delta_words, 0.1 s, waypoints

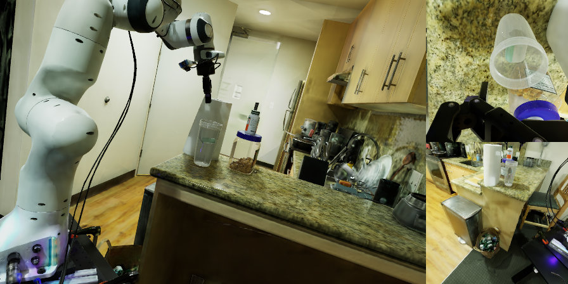R 0 78 1181, 33 94 -1, 3 0 100, 88. Camera 346, 5 20 98, 97 -23 0

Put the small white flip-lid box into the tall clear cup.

R right 2 down 1 away 2 tipaway 0 close 1
